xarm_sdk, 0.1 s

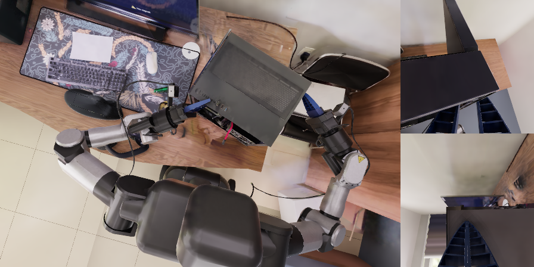R 494 -271 341, 69 73 -1, 0 -1 -100, 0. L 369 65 369, 52 -77 37, -21 30 93, 23. Camera 215 54 1076, 6 1 -100, 26 -96 0
right.set_servo_cartesian([494.1, -270.8, 341.2, -90.3, -0.3, -43.5])
right.set_gripper_position(0)
left.set_servo_cartesian([369.1, 64.8, 369.0, 68.5, -0.4, 34.3])
left.set_gripper_position(195)

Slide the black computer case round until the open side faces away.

right.set_servo_cartesian([494.4, -271.0, 341.4, -90.2, -0.2, -43.7])
left.set_servo_cartesian([366.1, 65.3, 369.0, 68.3, -0.4, 34.3])
left.set_gripper_position(0)
